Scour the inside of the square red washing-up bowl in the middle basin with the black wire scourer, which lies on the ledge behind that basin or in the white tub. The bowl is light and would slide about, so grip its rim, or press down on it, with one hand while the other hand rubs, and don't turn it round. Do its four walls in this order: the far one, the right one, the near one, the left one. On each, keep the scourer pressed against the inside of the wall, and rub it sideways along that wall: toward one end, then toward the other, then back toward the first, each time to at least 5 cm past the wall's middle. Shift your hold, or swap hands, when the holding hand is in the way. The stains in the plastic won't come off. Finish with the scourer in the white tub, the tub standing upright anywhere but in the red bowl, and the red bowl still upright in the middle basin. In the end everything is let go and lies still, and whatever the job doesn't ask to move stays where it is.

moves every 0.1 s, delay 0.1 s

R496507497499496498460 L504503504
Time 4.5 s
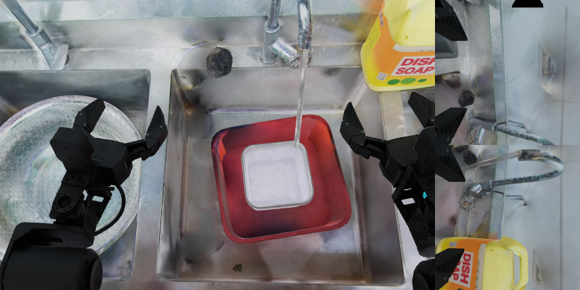C569 R563660339486531594599500515108e577684212 L451663341519530594598499480108e434689215

R492515493498492496460 L508507508498500500500
R491526489496488494460 L513511512496500501500
R488532486495484493460e546483476 L515511515496500501500e494499519
R489535485494484492473e548479478 L518512516497500500500e493498518
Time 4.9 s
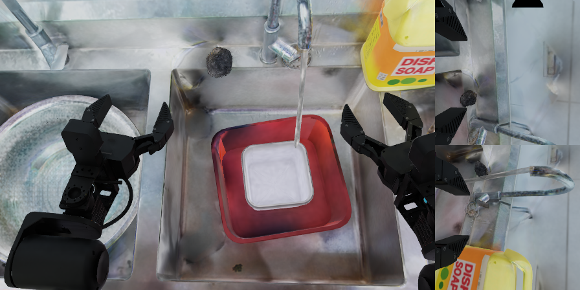C569 R558667335471535589594494533061e587681206 L456666345518534592598499481108e435689219

R491536485494485491483 L514514516497500501500
R488534485495484492493 L517513516496501501500
R487535484494484492500 L516513517496500501500
R487535484494484492500 L518512516496500501500
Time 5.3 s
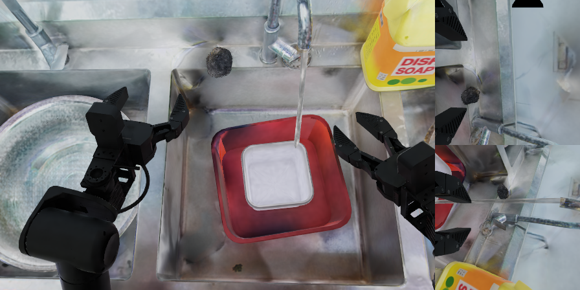C569 R553681329456545578583487554045e602673201 L461672352517539591598499482108e434688227

R487533485495483493500 L518514515496500501500e498497519
R487534485495483493500 L517512516497500500500e495496519
R488535485495484492500 L514514517496500501500
R487534484495484492500 L517513516496500501500
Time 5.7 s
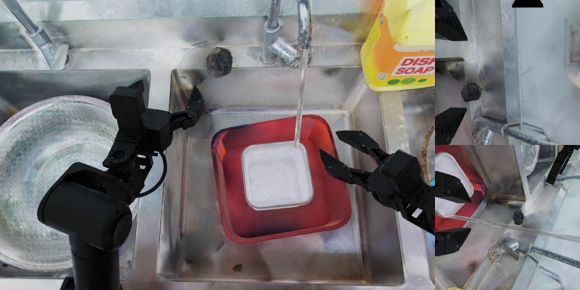C569 R547693323444554563566483574045e613665203 L468678359516544588598499483108e435687234

R486532485495484492500 L518512516496500501500
R486532486495484492500 L517513516496500501500e500495519
R487531486495483493500 L516513516497500501500e497494519
R487531486495483493500 L514514517497500501500
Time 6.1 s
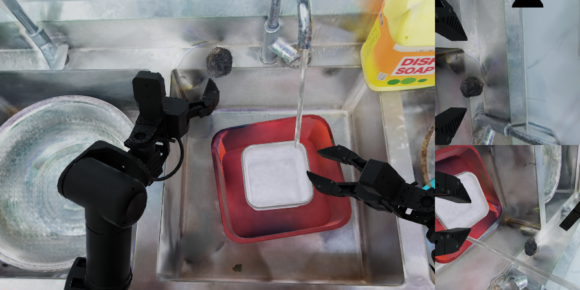C569 R540706317437564544544483588045e619660210 L474683365515549586599500483108e438685242

R488531487496484492500 L517514516496500501500
R486530486496484492500 L517512516496500501500
R486530486496483493500 L517512516496500501500e499491520
R492517493498490496500 L510508509e490493514
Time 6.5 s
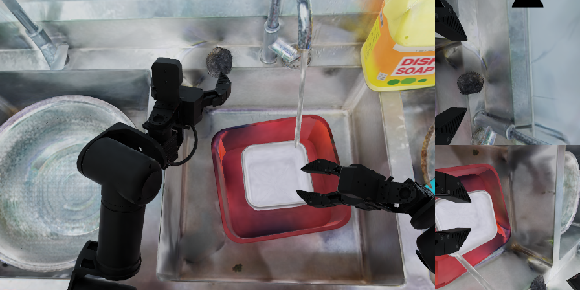C569 R534719311436573524519485597045e621659219 L481689372514554583599499484108e440683248

R495516495498492496500 L506507509498500501500
R493519492497490495500 L509509510
R491518492497491496500 L511507510498500500500
R493509496499494498500 L507505505e493494510
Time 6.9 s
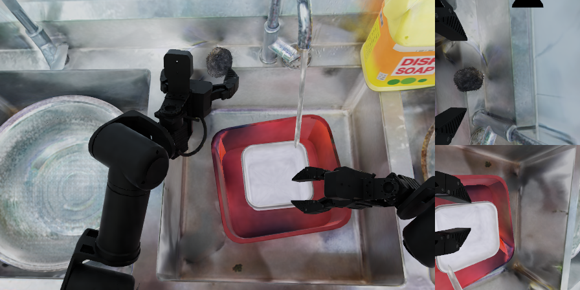C569 R532726308439578514506488599045e619660225 L484692375514556581599499484108e439681253

R495508497499495498500 L505503505e489494509
R496510496498495498500 L501505506499500502500
R495509495498495498500 L506504504
R496507496499496498500 L505503504
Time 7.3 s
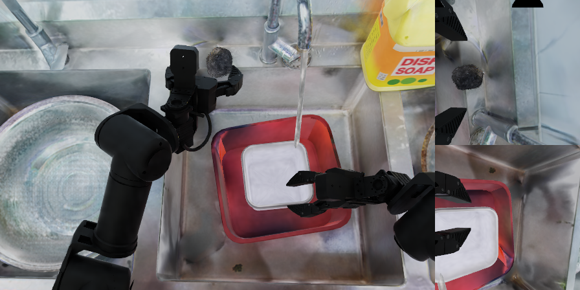C569 R531729306440580508499490599045e618661228 L486693377513558581599500484108e437679256

R496506497499496499500 L505503503e493495507
R496507497499496499500 L505503503499500500500e491494508
R497507498499497499500 L502503504
R496506497499497499500 L503503504
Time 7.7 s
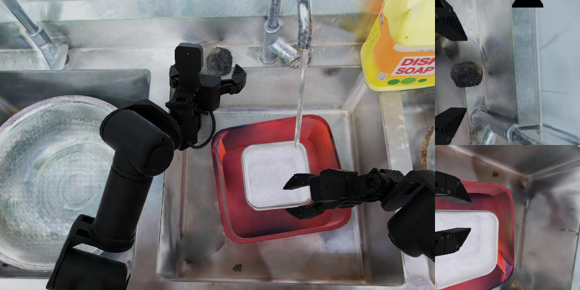C569 R529732305441581504493491599045e617662230 L487694379513558580599500484108e436677258

R498504498 L502502502
R498501499 Le497497504
Le497497504
hold
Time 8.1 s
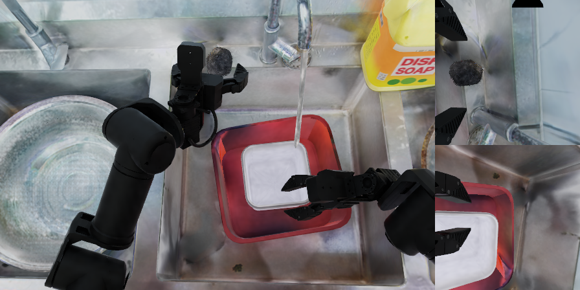C569 R529733304442581503492491599045e616662231 L488695379513558580599500484108e435677259

hold
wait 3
R499508500 L501507506
R497515500 L502515512
R495520499 L503521513
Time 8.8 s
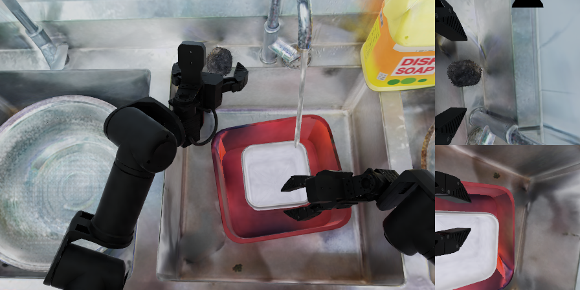C569 R528736304442581502492491599045e615663231 L488697382513558580599500484108e435676260

R495519499 L503521512
R496517499 L503518510e497493509
R498510500 L503511506e494493508
R498509501500501500500 L499509506
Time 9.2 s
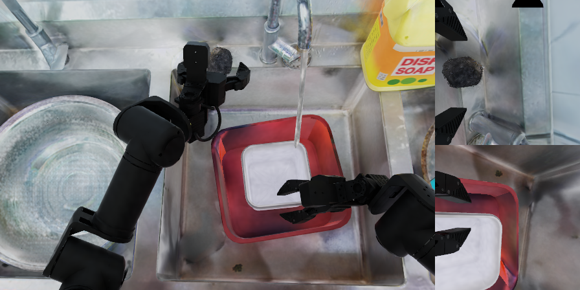C569 R527742304442581502492492599045e612666231 L489704386513558580599500484108e435674262

R498509501 L501509505
R497509499 L501509504
R498507500 L503507504
R498507500 L503506504e498494507
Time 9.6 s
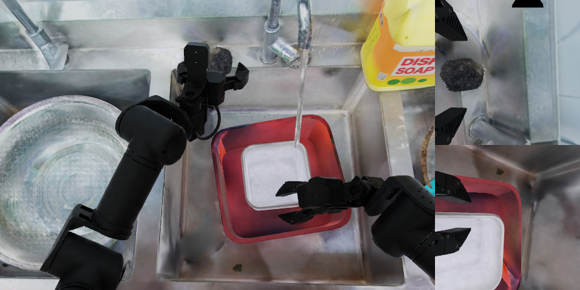C569 R526746304442582502492492599045e611667231 L489707388513558580599500484108e434673264

R498507501 L503506503e496494507
R498507500 L499507504
R498504500 L501505502
L501502501
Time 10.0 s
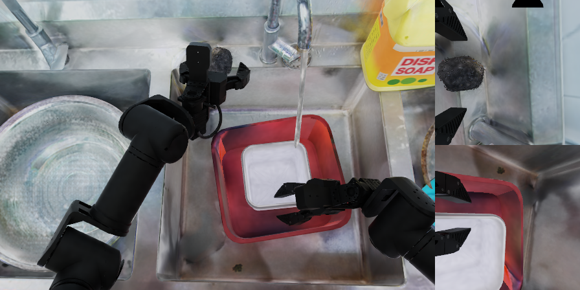C569 R525748304442582502492492599045e610668232 L489710389513558580599500484108e434672265

hold
L502499500
L502500500
L502500500
hold
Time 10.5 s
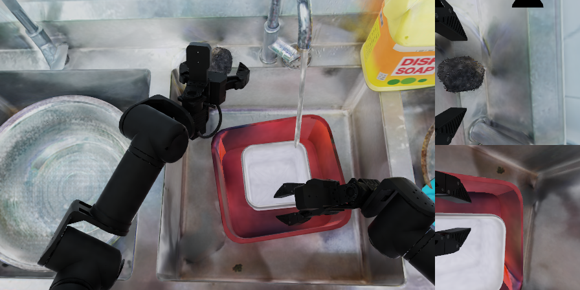C569 R525748304442581503492491599045e609668232 L489710389513558580599500484108e434672265

hold
hold
R500500500500501500460 L500500500499500500460
R500500500500501500460 L500500500499500500460
R500500499500500500466 L500500500500499500460
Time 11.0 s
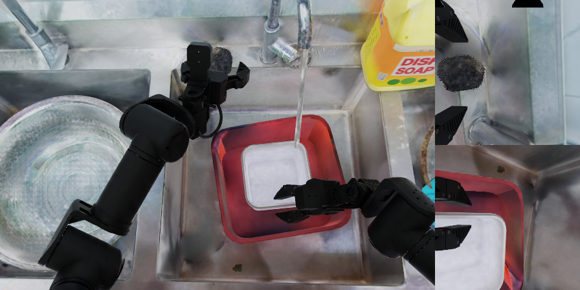C569 R525749304442581503493491599015e609668232 L490710390513559580599500483091e434672266

R500500500500500500485 L499500500500499500460
R501500500500500500491 L500500499500500500460
R501500500500500500491 L499500500500500500460
R501500500500500500491 L499500500500500500460
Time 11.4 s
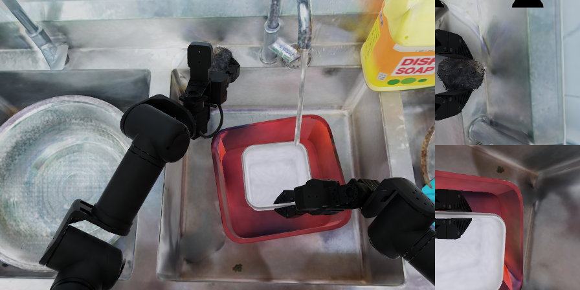C569 R525748304442581503493491599010e609668231 L490710389513559580599500484043e434672265

L499500500500500500460
L499500500500500500460
L499501500500500500460
hold
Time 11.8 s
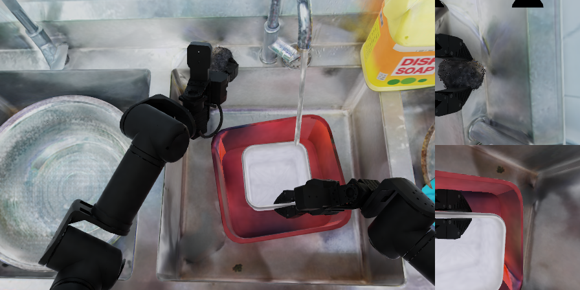C569 R525748304442581503493491599010e610667231 L490710389513559580599500484043e434672265

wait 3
R501487500
R501473500
R500463502501499500491
R500462501
R501461502501498500491
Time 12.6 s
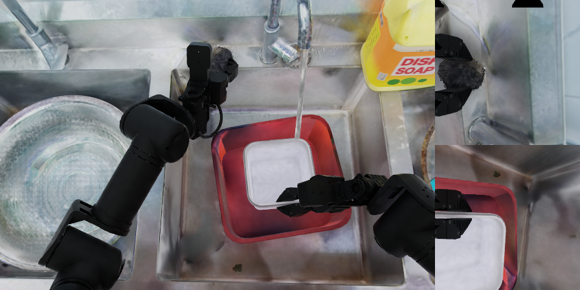C569 R526736303443582502492492599010e613665231 L490710389513559580599500484043e434672266

R500475503 Le494495504
R500475504 Le493495505
R500468500
R500460503
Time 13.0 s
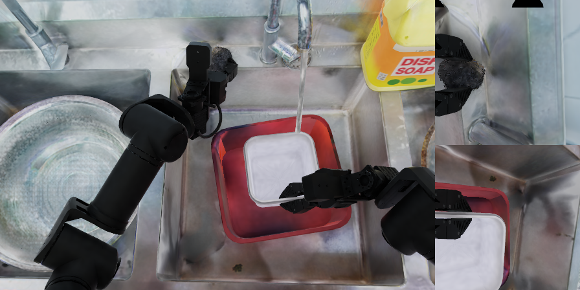C569 R527725303443582501491493599010e616661232 L489710390513558580599500484043e432671266

R500475503
R500475503502499501491
R501468500
R502461503501499500491
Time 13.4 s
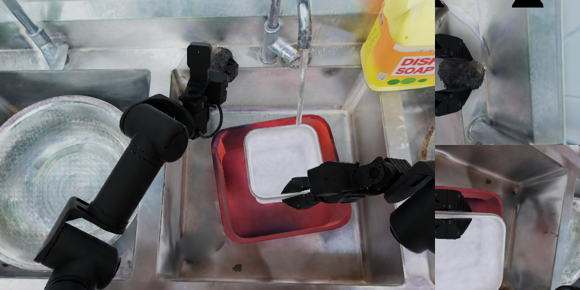C569 R528713303442581501490492599010e618659234 L490710389513559580599500484043e432671266

R500475503 Le495495504
R500475504 Le494495504
R501468500501499500491
R501461503
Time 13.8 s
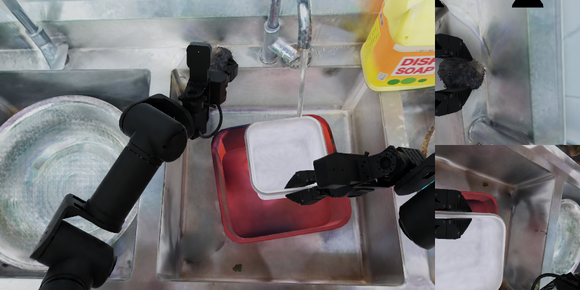C569 R528702303442582500489493599010e620656236 L490710390513558580599500484043e431670267

R500475503
R504475504501499500491 L502494492
R509469502 L502488485
R512463506502499500491 L503485483
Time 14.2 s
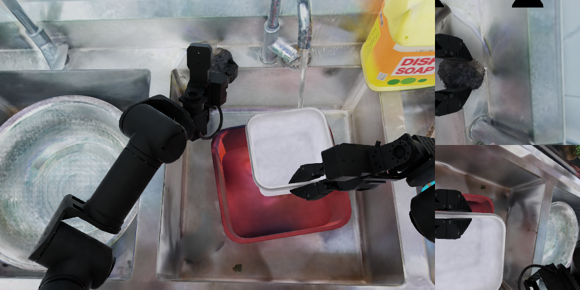C569 R530691304442582499488493599010e622652238 L490708386513559580599500484043e430670266

R507478504 L501490491
R515486507 L507498484499504501490
R526487506 L512502474497507502490
R534486510 L516503469497509502490
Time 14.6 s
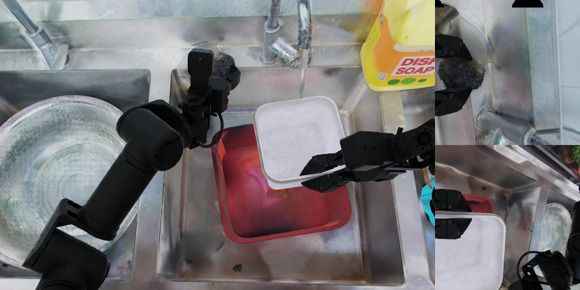C569 R537683305442581499487492599010e625648238 L492707379516561578598501479043e427671263

R535492509501500500491 L518508471497510502490
R536498509 L518514473496511502490
R538502508 L518517473496512502490
R523501505 L511510483498507501490
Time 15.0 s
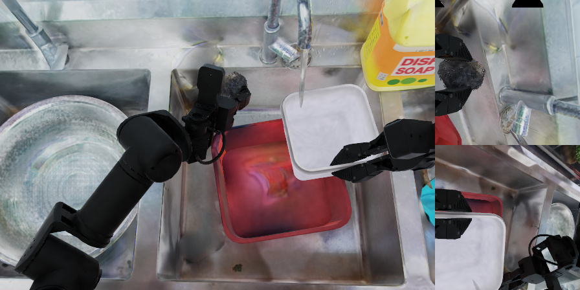C569 R551680308442581499486491599010e629643233 L500711368526565571593502464043e424672262

R523501505 L511510483497507502490
R530500506 L516513478496510502490
R537501509500500499491 L518516474496511502490
R523501505e506487497 L510510484498507502490
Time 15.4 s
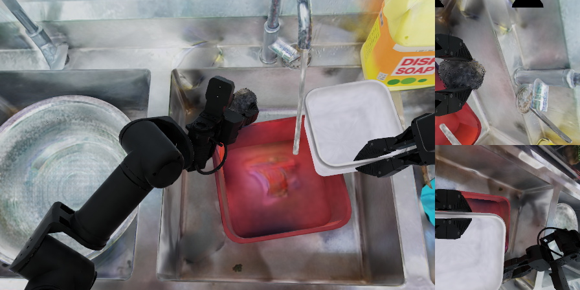C569 R563681311442582499485491598010e631639230 L505717360533569564588502453043e422671261

R522501506e506486497 L510510484498507502490
R531501506 L515512479497510502490
R537501508 L518516473496512503490
R522501506 L510509484498507502490
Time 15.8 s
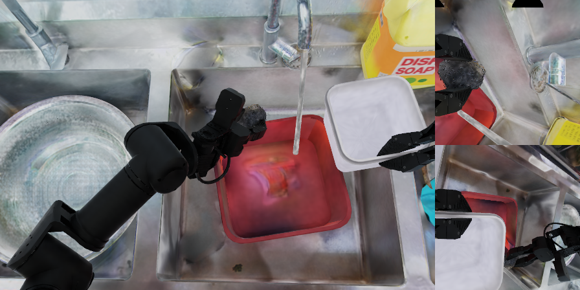C569 R574681313442582498485491598010e633635228 L511722351539573556581502442043e421671262

R522501506e504488501 L510510484498506502490
R530500506e504486502 L514514478497509502490
R538501509 L518518473496512502490
R521501505 L510511484498507502490
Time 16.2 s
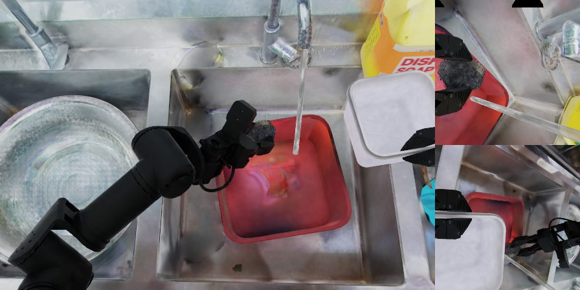C569 R585681315442582498485491598010e634632229 L517727343544576548573501432043e422670263

R514508504 L508515487498505502490
R515515502500499501491e500497503 L513521482498507502490
R516519502e500496504 L516524479497508502490
R512514501 L514527483497506501490
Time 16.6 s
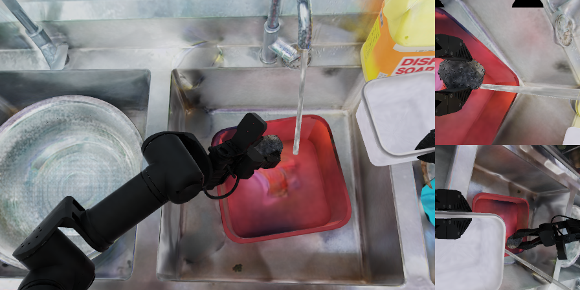C569 R592686316442581498484491598010e634632229 L521735336545579541567501425043e424671263

R505511501 L512530488499505501490e511508495
R501508501 L509530488499504501490e511509494
R499508500 L509531488
R499507501e501496502 L507534492
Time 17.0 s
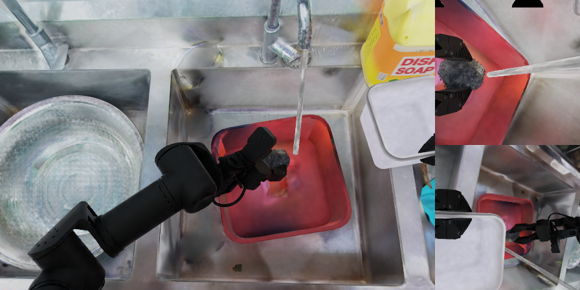C569 R593689316442582498485491598010e634632230 L525747333547579539563501422043e428673262

R499507500e501495502 L506531492
R501505499 L505527493
R501504499 L505523496
R501504499 L504521495
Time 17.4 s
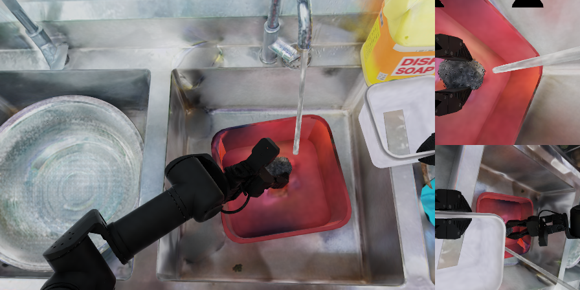C569 R593690317441581499484490598010e634631230 L528758331547580538563500422043e432676260

R501504499 L503516496
R501504499 L502513497
R501504499e502494501 L502509498
R501504499e502493501 L501508498
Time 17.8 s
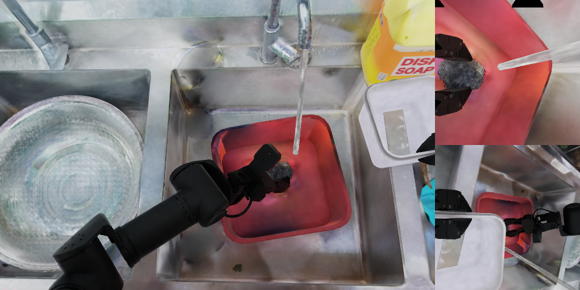C569 R593690317441581499485490598010e634631230 L529763330547580538563500422043e435677259

R501504498 L501507499
R501504499 L501508499
R501504499 L501508499
R501504499 L501507499
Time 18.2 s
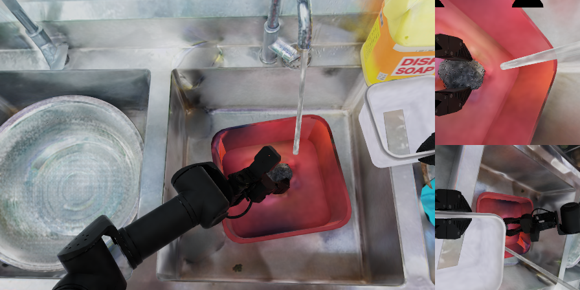C569 R593690317441581499485490598010e635629231 L529766330547580538563500422043e437677259

R501504498 L500505499
R501504498 L500502499
R501504499
R501504499
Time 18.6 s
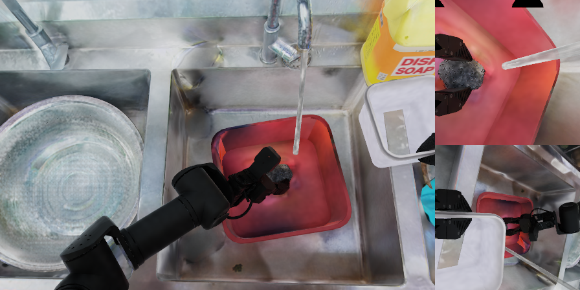C569 R593690317441581499484490598010e635629231 L529767330547580538563500422043e437677259

R501504499
R501504499
R501504499
R501504498
R501504498
R501504499
R500504499499500499540 L500500500500500500540
R500504499499500499540 L500500500500500500540
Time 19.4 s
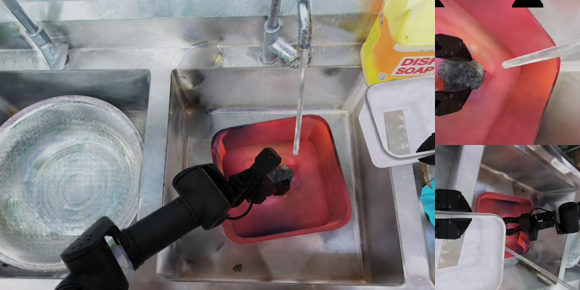C569 R593691317442582499485491598015e635629231 L529767330547580538563500422046e437677259

R498501499500500500540 L500500500500500500540
R499499500500500500540 L500500501500500500529
R500499500500500500533 L500500501500500500515
R500499501500500500522 L500500500500500500507
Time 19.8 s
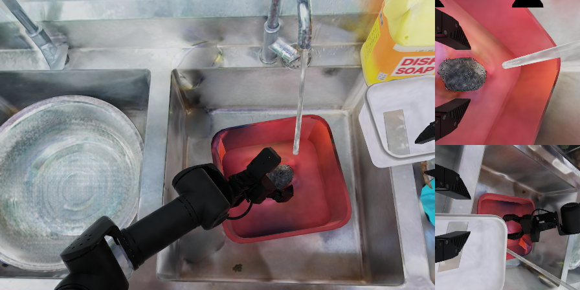C569 R593691316442582498485491598070e635629231 L529767330547580538563500422091e437677259

R500500500500500500510
hold
hold
hold
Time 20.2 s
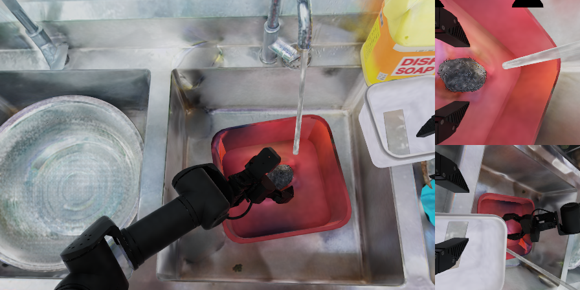C569 R593691316442582498485491598080e635627230 L529767330547580538563500422093e436677259

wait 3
R502486500 L498487498
R503473500 L496474496
R497466499501505501500 L492459498500499500500
R490465497501510503500 L489451497500497500500
R485483489499513502500 L483460504499491499500
